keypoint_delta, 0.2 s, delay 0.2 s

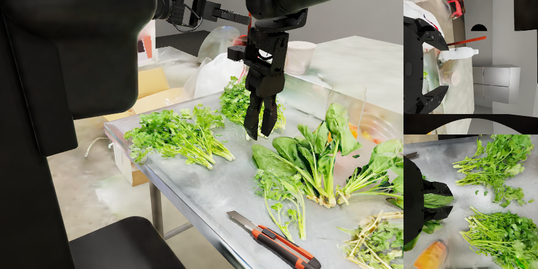R 154 429 787, -1 100 3, 85 -1 53, 34. L 145 205 1169, 87 27 42, 43 0 -90, 108. Camera 496, 0 48 88, 100 0 0

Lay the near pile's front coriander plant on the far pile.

R461504465497500491500501503 L500500500500500500500500500
